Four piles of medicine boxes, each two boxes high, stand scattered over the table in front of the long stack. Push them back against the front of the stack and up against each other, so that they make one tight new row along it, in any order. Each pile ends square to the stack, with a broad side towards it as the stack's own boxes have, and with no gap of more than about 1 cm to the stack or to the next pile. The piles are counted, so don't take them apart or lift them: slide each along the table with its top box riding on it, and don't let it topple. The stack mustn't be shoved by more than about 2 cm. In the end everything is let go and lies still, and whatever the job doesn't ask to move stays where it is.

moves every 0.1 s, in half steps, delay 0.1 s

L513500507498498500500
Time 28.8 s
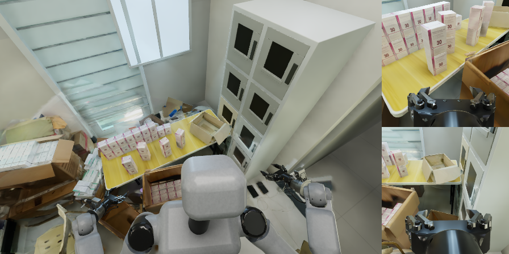C550 R606736364464561571589501545088e615704223 L385774345523560577595502470088e414730211

L524500513498494502500
L558498535496488501495
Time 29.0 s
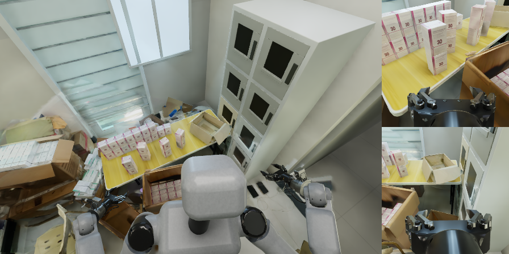C550 R606736364464561571589501545088e615704223 L386774345522561576596501471088e414730211

L583498553494480501495
L609492571493474503491e477494509
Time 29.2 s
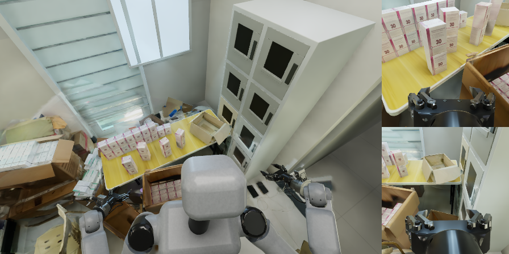C550 R606736364464561571589501545088e615704223 L390775349516563576598501478086e416732211

L617490581492470500493e380420523
L628502579484466497489e316410583
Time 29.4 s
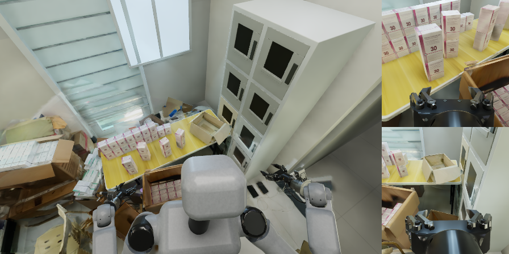C550 R606736364464561571589501545088e615704223 L398773357508563577599502489081e413732213

L638514581477458493492e317472661
L649520588472450488486e344542736
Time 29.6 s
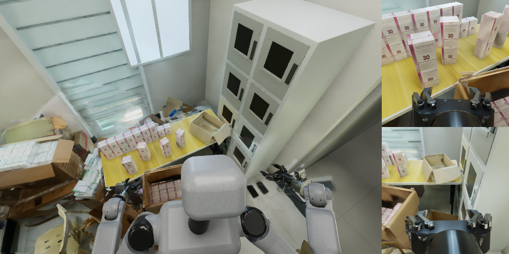C550 R606736364464561571589501545088e615704223 L405771364502564577600500497075e403727217

L658522594465446482490e402612798
L663526597460446479485e465648836
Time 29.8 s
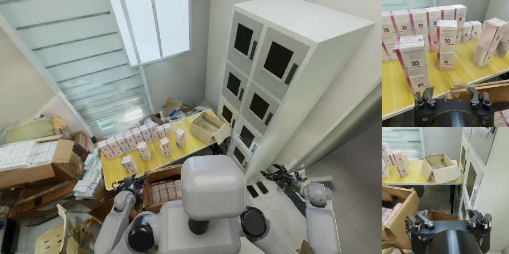C550 R606736364464561571589501545088e615704223 L413771372497564576599494509067e395730228

L669526605454448476490e523654863
L678530613454454476486e469542903
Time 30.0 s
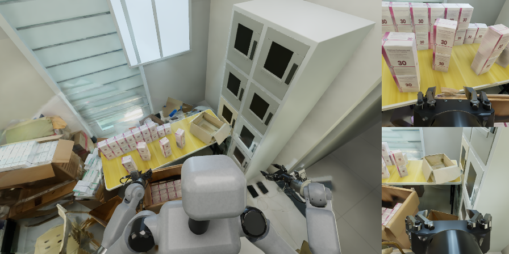C550 R606736364464561571589501545088e615704223 L420772380492568573596487523059e392739244

L688526623456462476490e442434923
L665544616455464490489e449346921
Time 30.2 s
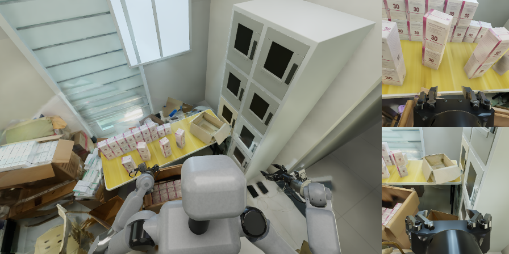C550 R606736364464561571589501545088e615704223 L429774387492572569592480533053e392746260

L628566606452460504493e491308895
L582584592452458522494e536284860
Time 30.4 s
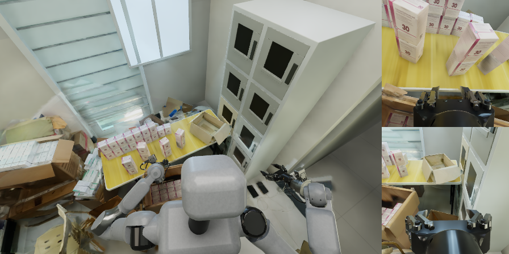C550 R606736364464561571589501545088e615704223 L449777397497579561587473540045e389741292

L545588586457456536500e582286819
L501568570469462540500e589318741
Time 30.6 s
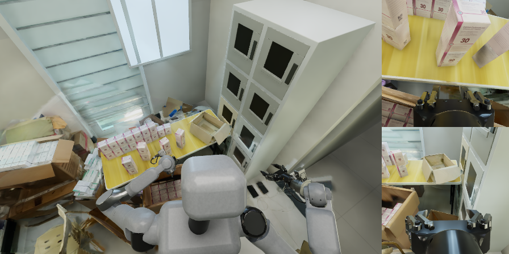C550 R606736364464561571589501545088e615704223 L460784402493587549584478549042e391730316

L472540561481470539500e583362664
L465506546496486526500e545428573
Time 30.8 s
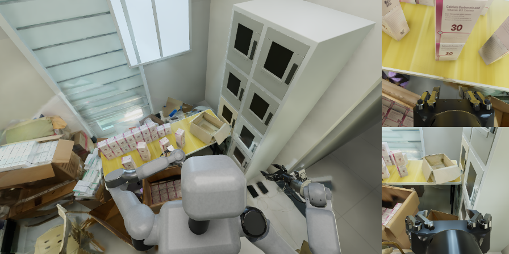C550 R606736364464561571589501545088e615704223 L462791407479590538580493560041e398717335

L482500517500496508500
L494502501
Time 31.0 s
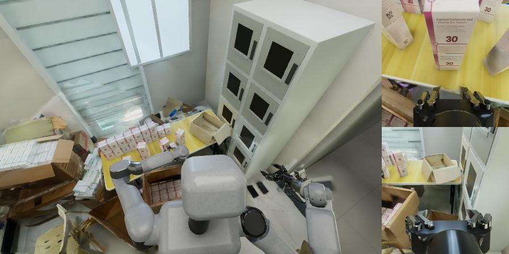C550 R606736364464561571589501545088e615704223 L460792411471589536578499563041e402710342

hold
hold
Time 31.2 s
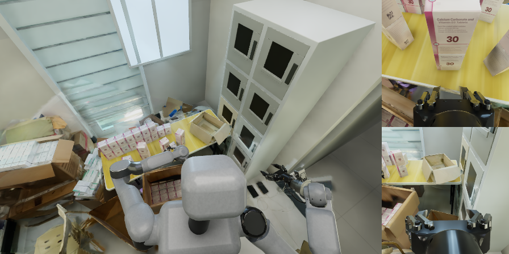C550 R606736364464561571589501545088e615704223 L459792411471589536578500563041e402710342

L490506508495500497500
L484512517489500494500
L468518536485498486500e489474502
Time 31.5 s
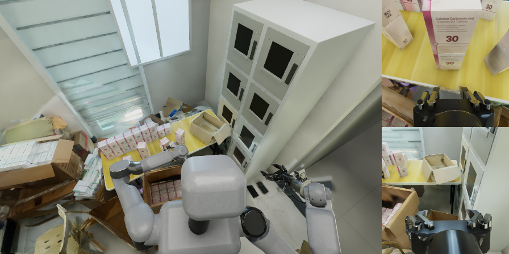C550 R606736364464561571589501545088e615704223 L459793412473590534578500562041e402710342

L459524548479498483500e491472504
L450512550488496491500
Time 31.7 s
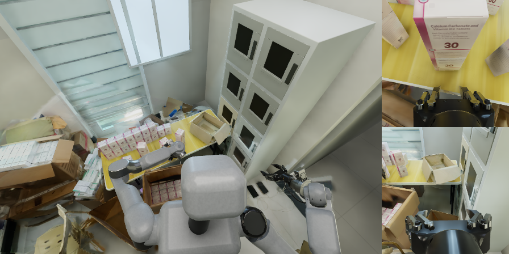C550 R606736364464561571589501545088e615704223 L457795415479594527579500562041e401708342

L465506537493496494500
L479502528493486494500
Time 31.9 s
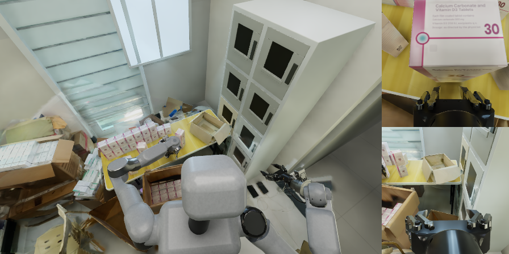C550 R606736364464561571589501545088e615704223 L452797419481595523578500563041e401707342

L478498534495476493500
L477496538495470493500
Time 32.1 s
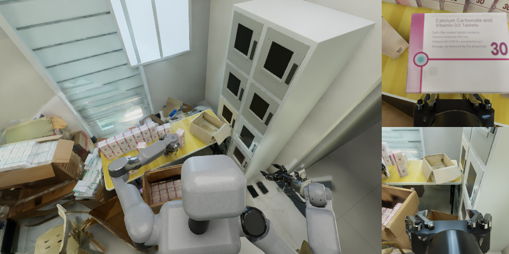C550 R606736364464561571589501545088e615704223 L450797422482596519574500567041e402707343

L471498539493468492500
L471498539495468495500
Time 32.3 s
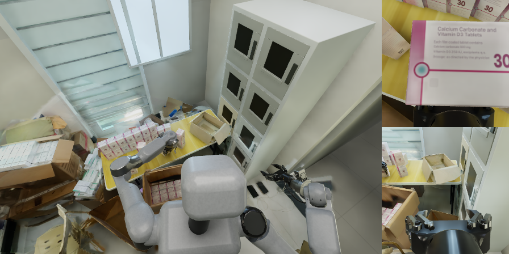C550 R606736364464561571589501545088e615704223 L448797425483597515567500574041e405707345

L466496535498468498500
L467498530500476498500
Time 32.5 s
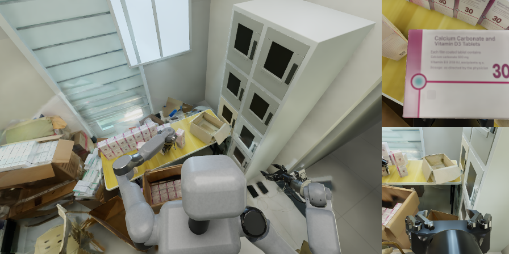C550 R606736364464561571589501545088e615704223 L445797429483598512558500581041e407708346

L465498527500484498500e514514503
L462498524500506500500e499514496
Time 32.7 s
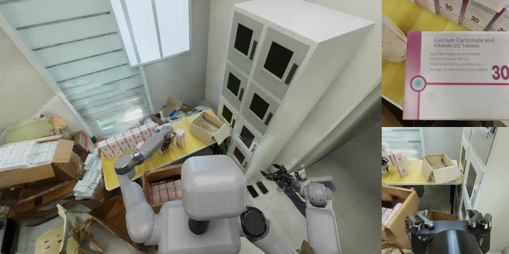C550 R606736364464561571589501545088e615704223 L442797432482598511552500585041e409708347

L461502518500522500500
L457502517500528500500
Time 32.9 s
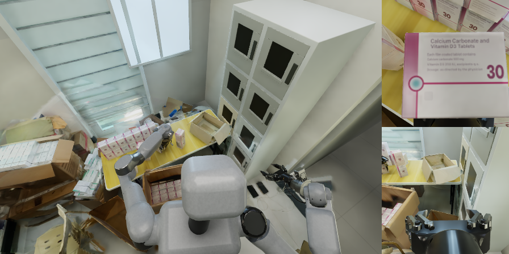C550 R606736364464561571589501545088e615704223 L438797434483598512556500583041e409709347

L455500519500528500500
L458498522500528502500
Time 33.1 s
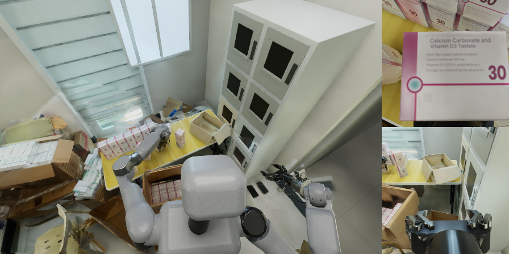C550 R606736364464561571589501545088e615704223 L436797435485598513563500578041e407709346

L458498524500530502500
L460498526502530500500e493498496
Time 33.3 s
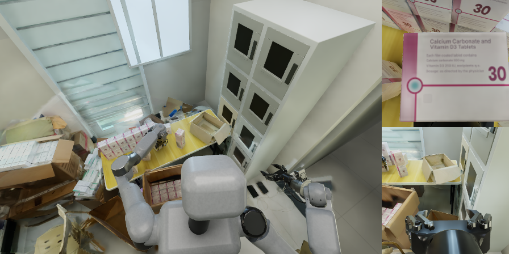C550 R606736364464561571589501545088e615704223 L431797438487598514573500568041e406708345

L457498527502528500500e495496497
L465500529500526500500
